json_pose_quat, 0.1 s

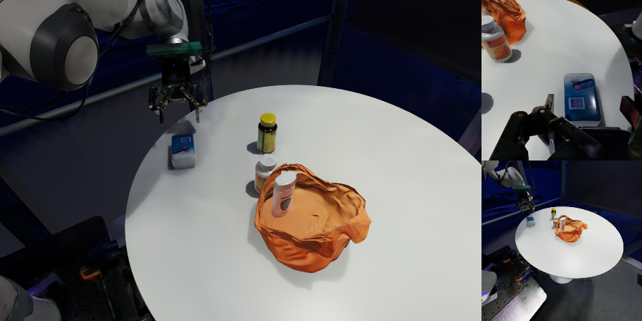R 486 229 81, -35 -74 -57, -90 43 0, 88. Camera 268 -398 617, 37 58 -72, 84 -54 0
{"arm": {"position": [0.486, 0.229, 0.081], "rotation": [0.390, 0.474, -0.749, 0.250], "gripper": 0.088}}

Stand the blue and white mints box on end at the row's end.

{"arm": {"position": [0.479, 0.215, 0.048], "rotation": [0.389, 0.478, -0.746, 0.251]}}
